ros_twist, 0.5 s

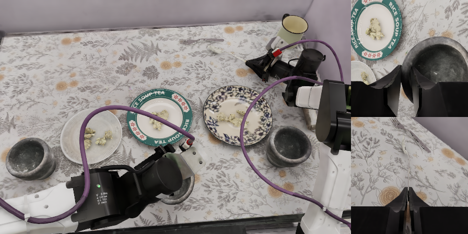R 580 -245 40, 62 78 -11, 78 -59 22, 2. L 192 20 135, 66 -40 -64, -71 -60 -36, 16. Camera -11 -11 746, 47 1 -88, 2 -100 0

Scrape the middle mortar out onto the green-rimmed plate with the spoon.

right_twist: {linear: {x: -0.002, y: -0.001, z: -0.002}, angular: {x: 0.00, y: 0.00, z: 0.00}}
right_gripper: {position: 0.014}
left_twist: {linear: {x: 0.033, y: 0.026, z: -0.057}, angular: {x: -0.23, y: 0.27, z: 0.00}}
left_gripper: {position: 0.000}
